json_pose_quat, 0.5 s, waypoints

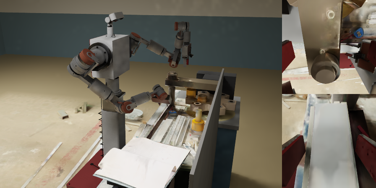R 321 273 55, 0 72 -70, 100 0 -1, 59. L 463 392 373, 3 -2 -100, 0 -100 2, 84. Camera 860 -1740 902, -32 88 -34, 94 34 0
{"right": {"position": [0.321, 0.273, 0.055], "rotation": [0.276, -0.653, -0.650, -0.273], "gripper": 0.059}, "left": {"position": [0.463, 0.392, 0.373], "rotation": [0.011, 1.000, 0.002, 0.014], "gripper": 0.084}}

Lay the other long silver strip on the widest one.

{"right": {"position": [0.320, 0.194, 0.087], "rotation": [0.248, -0.658, -0.666, -0.248], "gripper": 0.052}}
